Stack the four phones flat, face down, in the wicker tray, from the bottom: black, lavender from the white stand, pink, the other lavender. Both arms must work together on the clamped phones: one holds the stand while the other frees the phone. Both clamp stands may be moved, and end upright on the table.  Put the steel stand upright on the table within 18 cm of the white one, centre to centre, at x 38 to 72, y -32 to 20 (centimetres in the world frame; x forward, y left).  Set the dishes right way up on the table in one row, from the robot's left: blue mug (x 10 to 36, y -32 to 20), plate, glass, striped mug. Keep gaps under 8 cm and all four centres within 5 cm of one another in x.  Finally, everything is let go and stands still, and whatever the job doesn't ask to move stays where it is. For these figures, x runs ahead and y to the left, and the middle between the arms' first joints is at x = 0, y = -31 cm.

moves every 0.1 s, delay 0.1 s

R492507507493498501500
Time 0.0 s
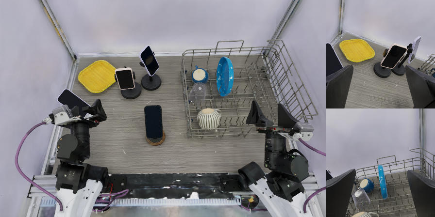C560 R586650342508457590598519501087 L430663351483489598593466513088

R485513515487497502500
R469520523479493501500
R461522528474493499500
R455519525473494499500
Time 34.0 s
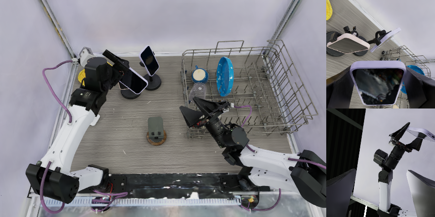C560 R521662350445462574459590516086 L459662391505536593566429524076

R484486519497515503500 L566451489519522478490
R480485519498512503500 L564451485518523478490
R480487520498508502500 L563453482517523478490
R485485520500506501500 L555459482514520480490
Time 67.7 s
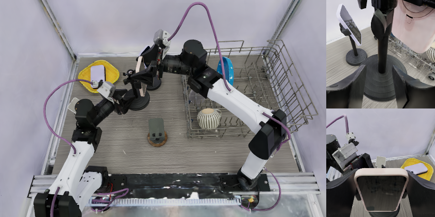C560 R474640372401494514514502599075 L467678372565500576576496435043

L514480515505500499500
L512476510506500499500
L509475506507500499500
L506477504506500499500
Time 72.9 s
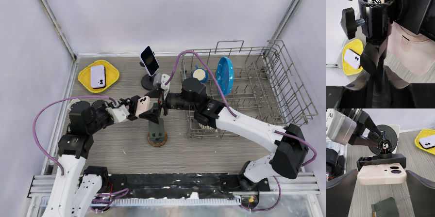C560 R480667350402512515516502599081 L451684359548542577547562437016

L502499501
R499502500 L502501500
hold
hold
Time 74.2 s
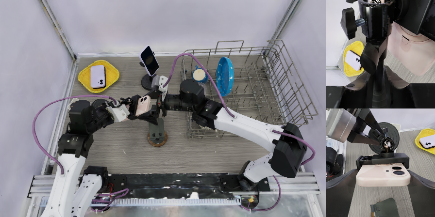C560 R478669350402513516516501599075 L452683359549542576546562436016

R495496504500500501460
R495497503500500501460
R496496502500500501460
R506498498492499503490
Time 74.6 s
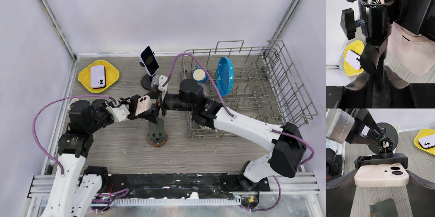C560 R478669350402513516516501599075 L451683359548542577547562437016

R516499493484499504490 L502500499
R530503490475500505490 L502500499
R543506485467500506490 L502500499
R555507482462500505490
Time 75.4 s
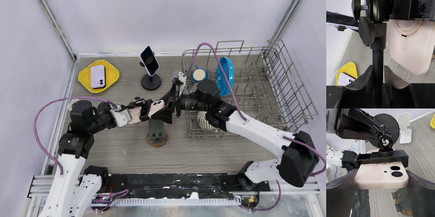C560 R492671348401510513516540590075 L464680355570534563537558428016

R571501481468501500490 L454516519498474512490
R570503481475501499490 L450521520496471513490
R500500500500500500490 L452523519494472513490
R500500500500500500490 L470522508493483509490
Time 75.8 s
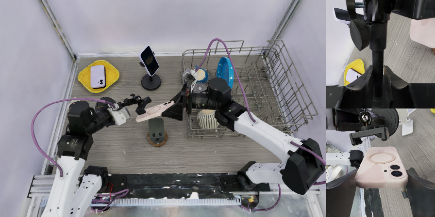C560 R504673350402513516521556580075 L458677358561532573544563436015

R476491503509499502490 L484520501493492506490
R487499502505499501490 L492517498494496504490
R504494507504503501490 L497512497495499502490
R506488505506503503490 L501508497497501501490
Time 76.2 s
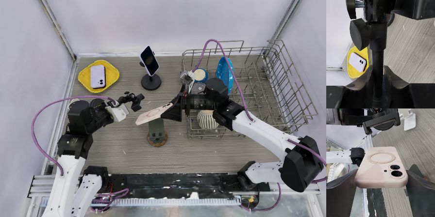C560 R499675349402515514520557580075 L452681360549538578547564439015

R506488503505502503490 L503505497
R506487503505502503490 L504502498
R506488502505502503490 L504501499
R504489500505501503490 L504501499
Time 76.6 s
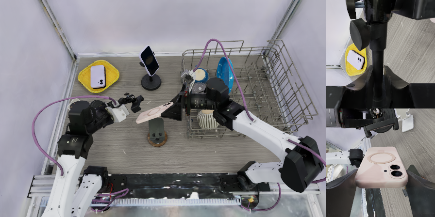C560 R500674350402514515521556580075 L451683359548541577546563438015

R502492499503500502490 L503501499
R501498499 L503500500
R500504500 L502499500
R500505500 L503498500
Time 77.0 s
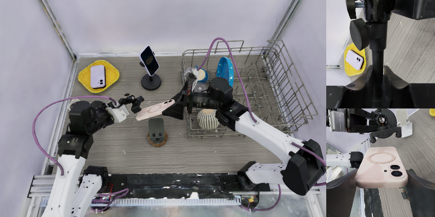C560 R501670350402510517520553583075 L451683359549541577546563437015

R500505499 L501497500
R500505499 L501497500
R500505499 L500498501
R500505499 L500498501
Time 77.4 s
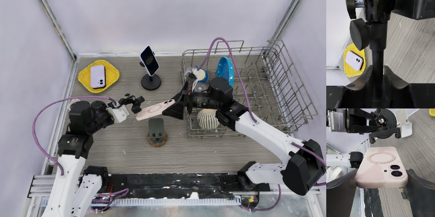C560 R501670350402510517520553583075 L452683359550541576546562437015

R500505499 L500498501
R508507494496498499490 L500498501
R517509488493497500490 L500498501
R530511483490497500490 L500498501
R540507478488497501490 L500498501
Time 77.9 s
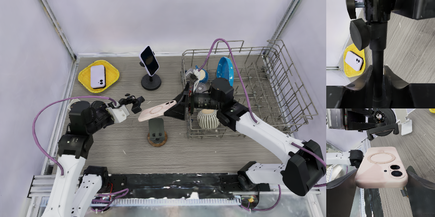C560 R504673350402512516520555581075 L452683359550541576546562437015

R545500476487496502490 L500498501
R546498476486496502490 L499498501
R545499477487495501490 L499498501
R544502478487495500490
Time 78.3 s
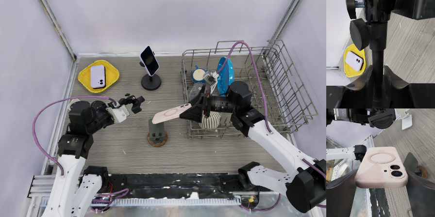C560 R520671347402509518520560578075 L452683359550541577546562437015

R538502484490497500490
R532502489492499499490
R518504490494498499490
R508505490494497499490
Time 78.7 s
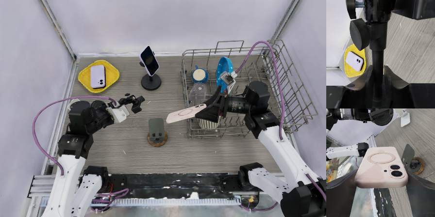C560 R531670346402509520521563575075 L452683359550541577546563437015

R501504490495496499490
R499502491495496500490
R499502493496497500490
R499501493496498500490
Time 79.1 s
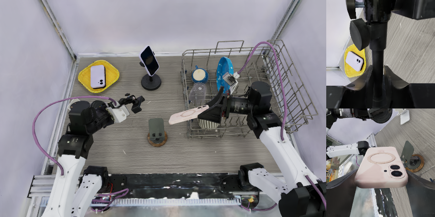C560 R532671345402510519521564574075 L452683359550541577546563437015

R499501494496498500490
R499501496497499500490
R499500497
R499499498
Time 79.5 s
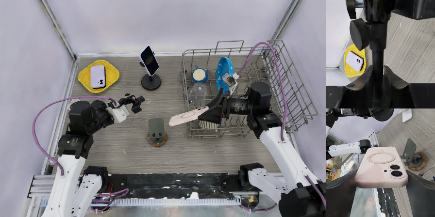C560 R532671344402510518520566573075 L452683359550541577546563437015

R499499499
hold
hold
hold
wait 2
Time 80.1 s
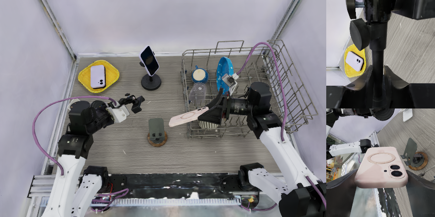C560 R532671344402511517520566572075 L452683359550541577546563437015

hold
L499489511500498497490
L497479523501497494490
L494467541501494490490
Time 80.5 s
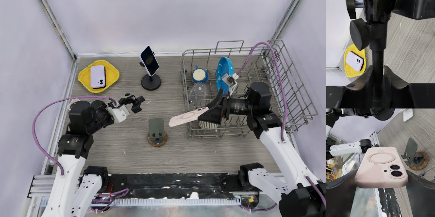C560 R532671343402511517520566572075 L452683360550541576546562437015

L490457553502492487490
L487456560502492486490
L486458562502492485490
R494501507508497498490 L486465562501493483490
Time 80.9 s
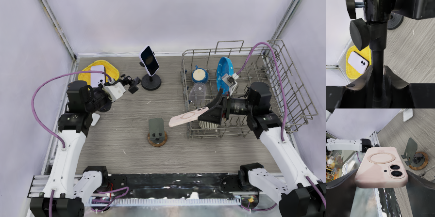C560 R532671343402511517520567572075 L448676377547540579557555439015

R489501514515494496490 L486472564501494482490
R480502524521490495490 L487483565499495481490
R475502531525488494490 L487490565498496481490
R471504533527488494490 L489497564498497481490
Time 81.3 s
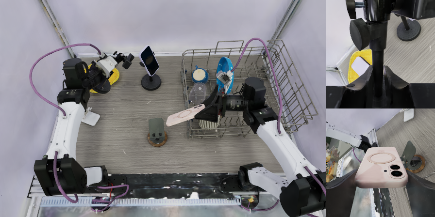C560 R528672347401512511516559579075 L443673398546536582569544442015

R470505533529487494490 L492500563498497481490
R469507533529488495490 L496505561499498481490
R469508533528488495490 L500507560500498481490
R468510533528489496490 L504510559501499481490
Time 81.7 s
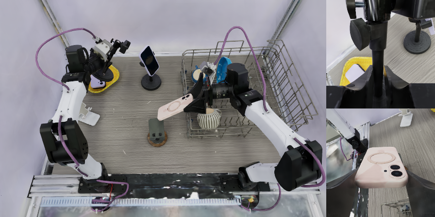C560 R517672356401515499505538592075 L440679419547534581577528443015

R467511532527488496490 L507511558502499482490
R467512532528488497490 L514511557504499482490
R466513531528488497490 L520511556505499483490
R466514530527488498490 L525510554507499483490
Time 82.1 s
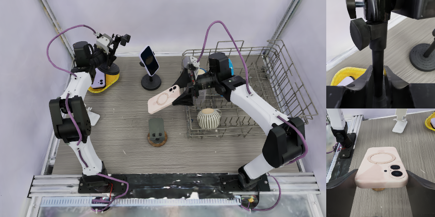C560 R506674366402518490492514599075 L440692437549529582583515446015

R466515529526489498490 L532508553509500484490
R470513525522490499490 L537507550511499484490
R475512522519492499490 L537506548512498484490
R486508513512495499490 L537506544513497485490
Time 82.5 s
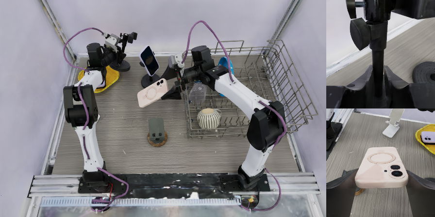C560 R493678376404522483480490597075 L451706455553519583584504445015

R494503506507498499490 L537507540513497485490
R500501501503499499490 L529508530512498488490
L522508521510498490490
L510505512508498493490
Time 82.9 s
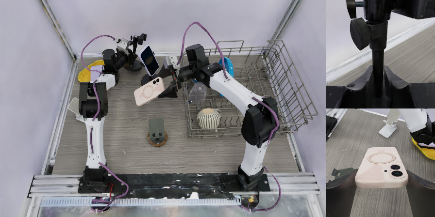C560 R492679378404523482478486597075 L463720463555509583583499444015

L503500509506497495490
L499501505503497497490
L498503504501497497490
L494504499500498498490
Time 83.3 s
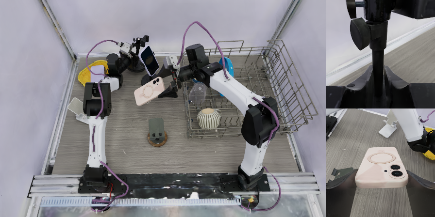C560 R492679378405524482478485596075 L464720465556502583583501444015

L492504494499498498490
L489507488498498498507
L488511482498498498500
L486515481495498498500
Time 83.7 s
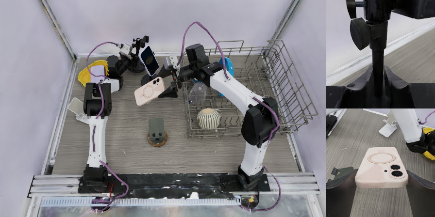C560 R492679377405524482477485596075 L464721464556498583583504445015

L484518481492498498500
L486516486490498498500
L490513489490498499500
L494510492490498499527
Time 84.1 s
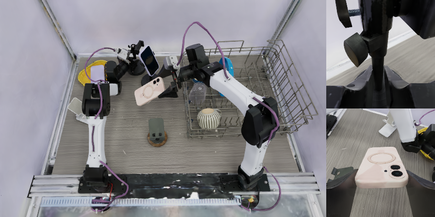C560 R492679378405524482477485596075 L461723461555496584584503445016

L494511492490499500527
L494510493490499500521
L494510493490498500500
L494511494491498500500
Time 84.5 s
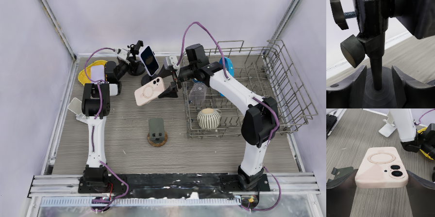C560 R492679378405524482477485596075 L461722460555497584584503445042

L494513496491498500500
L496516497492499500500
L498518498492499500500
L499515498494500499500
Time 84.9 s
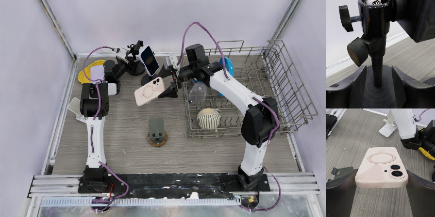C560 R492679378405524482477485596075 L460722459554500584584501446042

L501509499496500499500
L501505500
L501503500
hold
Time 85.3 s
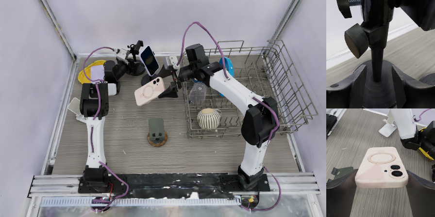C560 R492679378405524482477485596075 L460725458554503584584499446042

hold
L497503494497500502500
L493505487493501504500
L488502478489501506500
L483490474488501508500
L483472474491501509500
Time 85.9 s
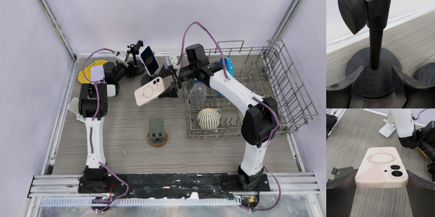C560 R492679378405524482477485596075 L458730454553513584585494447042

L486463475492503509500
L491464469493507509500
L494471463493511509500
L496481446493517509508
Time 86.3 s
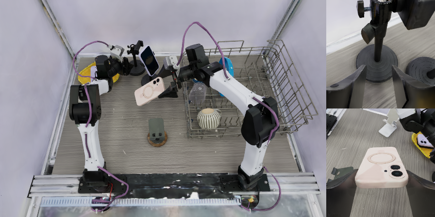C560 R492679378405524482477485596075 L452715446553523582584497446042

L497486433494522508508
L499484421496526506515
L501478416499529503510
L504468417502529500516
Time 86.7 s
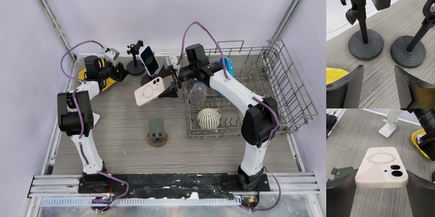C560 R492679378405524482478485596075 L449710429562530572576497435054

L507463418504529498510
L512459420506528496517
L515457421506527495511
L520459424507526495517
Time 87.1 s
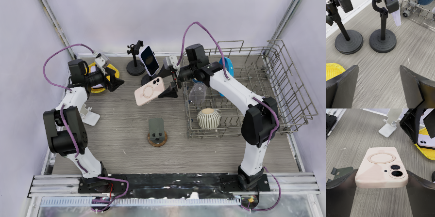C560 R492679378405524482478484596075 L448695407576526559561502421073

L523461426507526495511
L530474430507525497508
L535486433507525499500
L539502445506522502500
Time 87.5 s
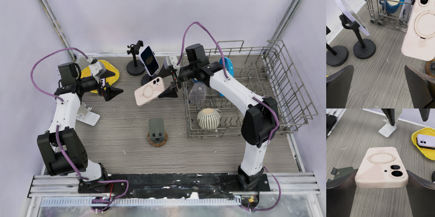C560 R492679378405524482478484596075 L452682388586520546545511411086

L542515453504521503500
L541520468501516502500
L534519482499511501500
L526514493498506499500
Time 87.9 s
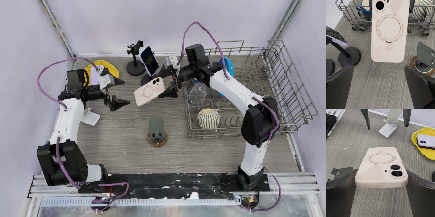C560 R492679378405524482478484596075 L463683376592522532529517406086

L522507501500503499500
L519506502499503499500
L517505500498503499500
L512504500498503499500
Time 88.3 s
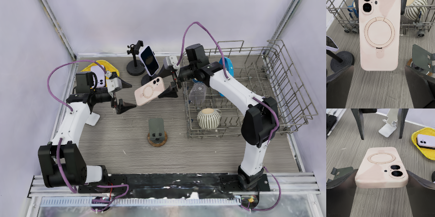C560 R492679378405524482478484596075 L469686374593522529525517405086

L508505499498502499500
L505505499498502499500
L505505498497502499500
L505505498497502499500
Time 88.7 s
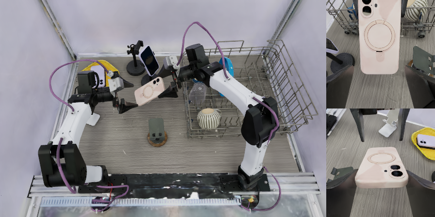C560 R492679378405524482478484596075 L470686375593522529525518405086

L505505498497502499500
L505505498498502499500
L503504499
L502504499
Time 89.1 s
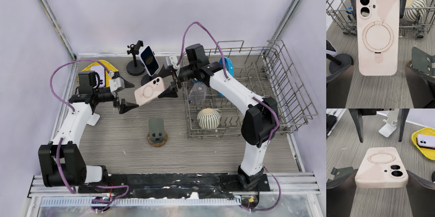C560 R492679378405524482478484596075 L471686374593522528524517405086

L501502500
hold
hold
hold
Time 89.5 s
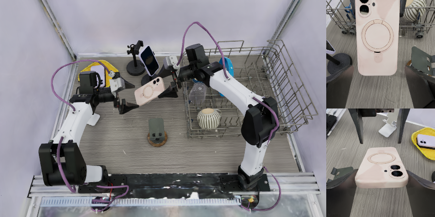C560 R492679378405524482478484596075 L471687375594522527524516404086

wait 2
L503499502
L504499504501500499500
L507500507
L508502509501500498500
L510503510
